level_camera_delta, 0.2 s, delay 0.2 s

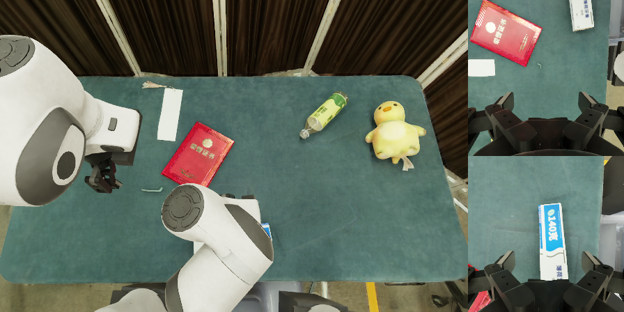R 8 707 78, 24 97 2, 6 0 -100, 85. L -235 547 193, 0 100 0, -6 0 -100, 85. Camera 864, 1 93 36, 100 -1 0

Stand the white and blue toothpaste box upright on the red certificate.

R461523492500498495500
